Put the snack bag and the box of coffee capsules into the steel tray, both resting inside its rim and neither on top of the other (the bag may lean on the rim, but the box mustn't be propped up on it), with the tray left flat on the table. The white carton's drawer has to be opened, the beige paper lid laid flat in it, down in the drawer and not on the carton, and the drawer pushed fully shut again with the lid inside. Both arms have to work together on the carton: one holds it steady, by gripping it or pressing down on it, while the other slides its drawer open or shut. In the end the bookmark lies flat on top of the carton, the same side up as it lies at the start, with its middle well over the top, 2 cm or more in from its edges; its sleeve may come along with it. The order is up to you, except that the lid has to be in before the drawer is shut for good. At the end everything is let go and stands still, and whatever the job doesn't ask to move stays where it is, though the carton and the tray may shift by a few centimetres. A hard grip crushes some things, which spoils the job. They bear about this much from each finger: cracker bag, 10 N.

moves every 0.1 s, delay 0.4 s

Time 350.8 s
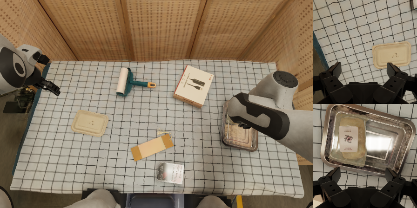C569 R590695309505600494500494400085e568557225 L387668331500600500594500467085e431557231

R426486442496504490500
R427487441496505491500
R427488440496505492500
R430490438496505492500
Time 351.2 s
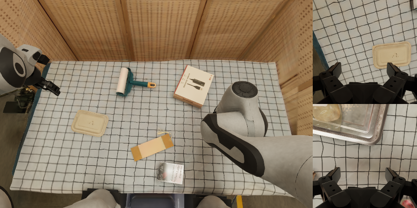C569 R564694293511598486498486401085e562556212 L387668331500600500594500467085e431557231

R432491437496504492500
R441493441497504492500
R448495446497504492500
R460500457498504493500
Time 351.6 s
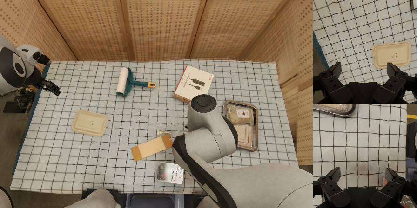C569 R540693277518596480494481402085e559556203 L387668331500600500594500467085e431557231

R468504466498504495500
R478508479498503496500
R486512487498503497500
R491509494498503498500
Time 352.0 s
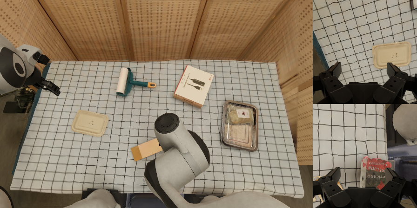C569 R522693260525594476491478403085e558556199 L387668331500600500594500467085e431557231

R491506499
R491502501
R491500503
R492498503
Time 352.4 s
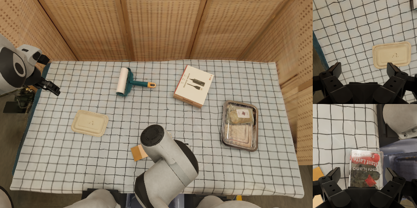C569 R519696254527593475489477403085e556556200 L387668331500600500594500467085e431557231

R493498503
R494498502
R496499501
R498500500
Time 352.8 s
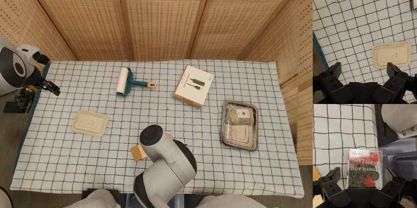C569 R518697254527593473488476404085e555556202 L387668331500600500594500467085e431557231

hold
hold
hold
hold
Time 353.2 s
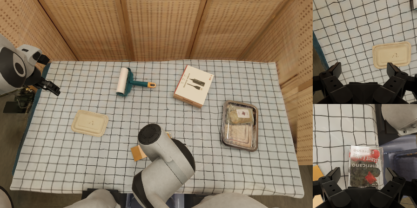C569 R516696254527593474487477404085e555556203 L387668331500600500594500467085e431557231

hold
hold
hold
R502504499
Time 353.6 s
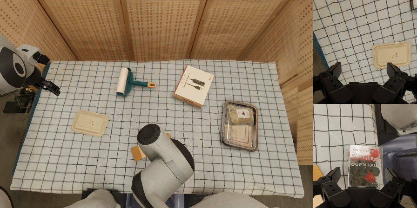C569 R516697254527593474486476404085e555556203 L387668331500600500594500467085e431557231

R502507499
R502513498
R502517498
R502518494
R502517490
R501512486
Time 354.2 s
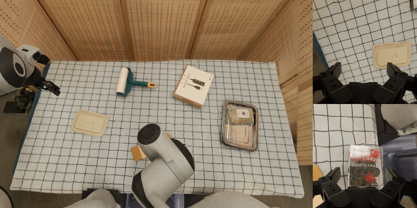C569 R516697254527593473487476404085e555556204 L387668331500600500594500467085e431557231

R500508483
R500509484
R500512485
R500516487
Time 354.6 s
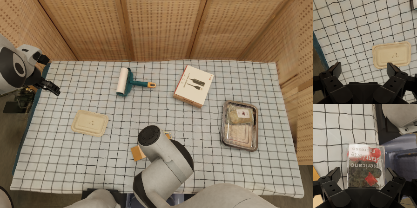C569 R516701253527592473487475404085e553556207 L387668331500600500594500467085e431557231

R500519489
R500517491505501501500
R500515493510501500500
R501512495515500499500
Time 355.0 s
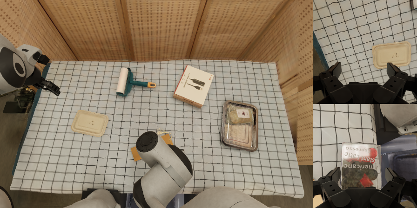C569 R516704250528592474488477404085e553556208 L387668331500600500594500467085e431557231

R503510497518500498500
R504507498517500498500
R506505499515500498500
R507501501511500499500
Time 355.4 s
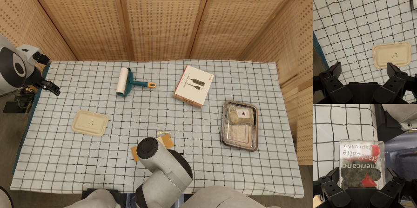C569 R515708248527594479487482402085e551556210 L387668331500600500594500467085e431557231

R507499502507500500500
R507498503505500500500
R507498504504500500500
R506498503504500500500
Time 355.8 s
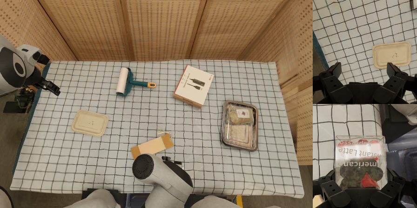C569 R514711247530595492487495401085e550556208 L387668331500600500594500467085e431557231

R506498503503500500500
R505498503502500500460
R504499503501500500460
R502500502501500500460
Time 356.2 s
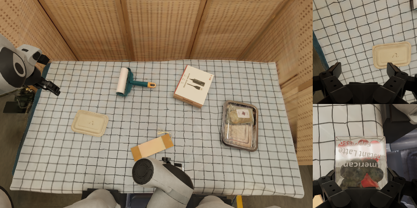C569 R515711247530595494487498401085e551556206 L387668331500600500594500467085e431557231

R501501500500500500460
R499501499499500500460
R498500500499500500460
R498500500
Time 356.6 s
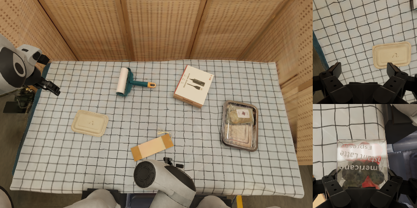C569 R516710248530595496487500401077e551556204 L387668331500600500594500467085e431557231

R498500500
R498500500
R498500500
R498500500
R498500500
R498500500
R498500500
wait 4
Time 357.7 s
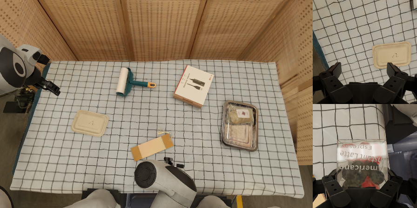C569 R516710248530595497487501401077e551556204 L387668331500600500594500467085e431557231

hold
hold
hold
hold
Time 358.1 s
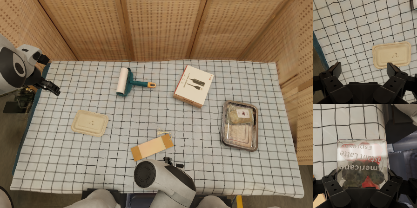C569 R516710248529595496487500401077e551556204 L387668331500600500594500467085e431557231

R501495500
R501489500
R502474503
R502459507
R510455520503499501490
R517456531504499502490
R532469547504499502490
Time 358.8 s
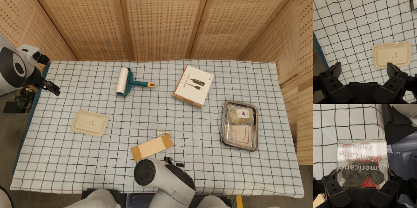C569 R517709248531595493487497401077e553556202 L387668331500600500594500467085e431557231

R544481559503500502490
R559491566
R568497566
R573500559502501501490
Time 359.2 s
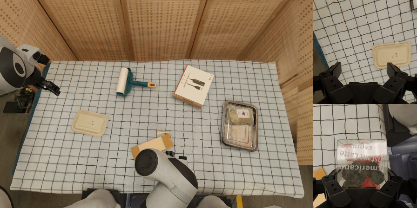C569 R520698256530595494487498401077e557557196 L387668331500600500594500467085e431557231

R576502552501502501490
R580503542
R582503535502502501490
R584503530502502501490
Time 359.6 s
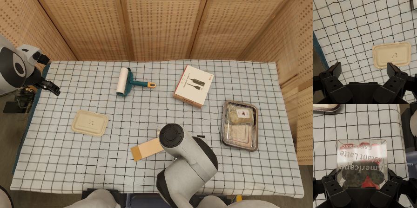C569 R541695275530595494486499401077e558556197 L387668331500600500594500467085e431557231

R585502527502503501490
R584502527502503501490
R582502527502502501490
R571503526502502501490
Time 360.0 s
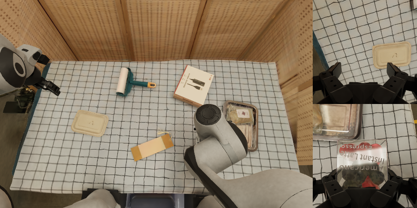C569 R567695285530595493482498402077e559556204 L387668331500600500594500467085e431557231

R560503524
R541504521
R526503518
R510503514503499500490
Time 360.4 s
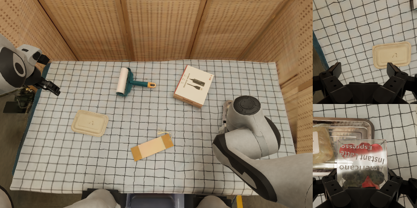C569 R595695291530595491478498402077e562555211 L387668331500600500594500467085e431557231

R501502511503499500490
R496501509503498500490
R495500507503499500490
R495499507504499500490
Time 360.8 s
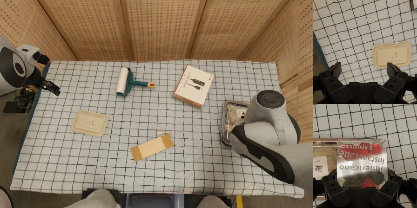C569 R607696294529595490476497403077e566556217 L387668331500600500594500467085e431557231

R495499507504499500490
R496499505503499500490
R496500502
R496500500
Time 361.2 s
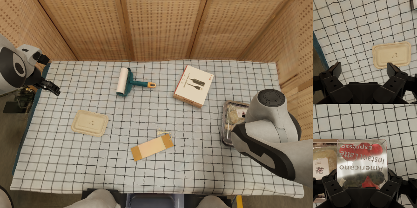C569 R607696295529595490477497403077e567556219 L387668331500600500594500467085e431557231

R497501499
R497501498
R498501498
R499500498
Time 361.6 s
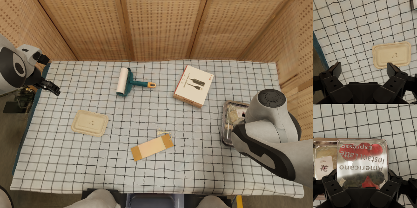C569 R607696296529595493478499402077e567556219 L387668331500600500594500467085e431557231

hold
hold
hold
hold
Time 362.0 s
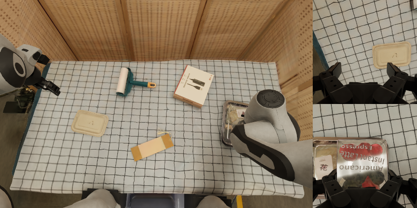C569 R606696296529595493478500403077e567556219 L387668331500600500594500467085e431557231

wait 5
R500503500
R500507500
R500517500
R500527500
R501533500
R502536500
R503532500
R504526502
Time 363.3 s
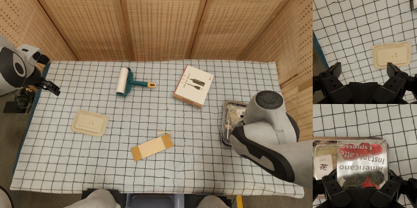C569 R606698296530595494478501402077e568556220 L387668331500600500594500467085e431557231

R505520503
R506516505
R507512506
R507510506
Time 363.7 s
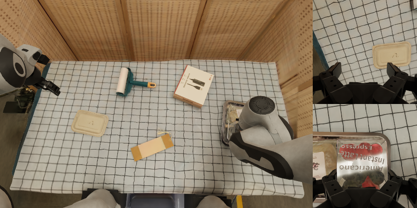C569 R605705295529595494478500402077e570558226 L387668331500600500594500467085e431557231

R507508506
R507507506
R507506505499501500514
R507506505499501500508
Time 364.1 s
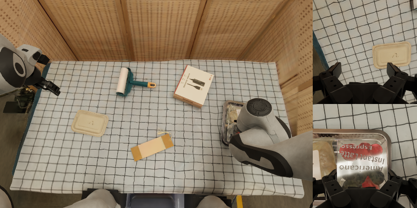C569 R604708295529595494478500402077e571558229 L387668331500600500594500467085e431557231

R506506504499500500508
R505505503
R502504501
R500502500
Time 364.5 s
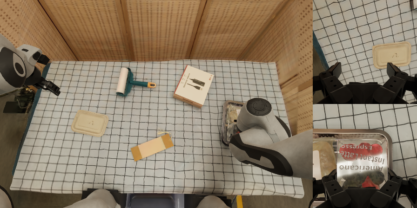C569 R605708295529595494478500402083e572559230 L387668331500600500594500467085e431557231

hold
hold
R499498500
R499498500
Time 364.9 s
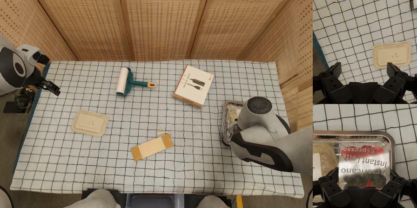C569 R606710296529595493478499403085e573560232 L387668331500600500594500467085e431557231

R499498499
R499498499
R499498499
R499498499
R499498499
R499498499
R499498499
R499498499
R499499499
R499499498
R499500498
R499500498
R499500498
hold
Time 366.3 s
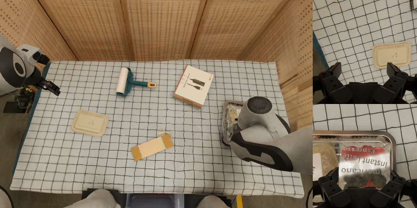C569 R606710296529595493478500402085e573560232 L387668331500600500594500467085e431557231

hold
hold
hold
hold
R500495500
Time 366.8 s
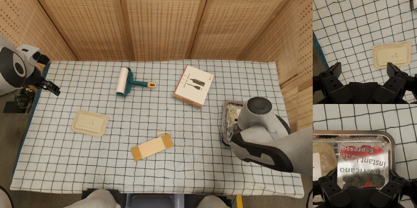C569 R606709296529595493478500402085e573559231 L387668331500600500594500467085e431557231

R500490500
R500475500
R499461499
R492454496
R483451494
R468460491499497502500
R456470488499493504500
R438483484498490506500
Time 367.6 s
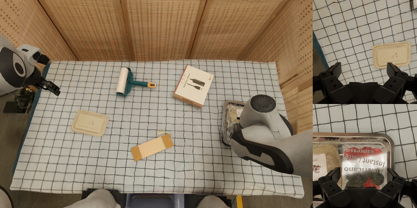C569 R607702297529595494478500402085e570558225 L387668331500600500594500467085e431557231

R426491482498489507500
R415496480498487507500
R409498480498486507500
R408498480498486508500
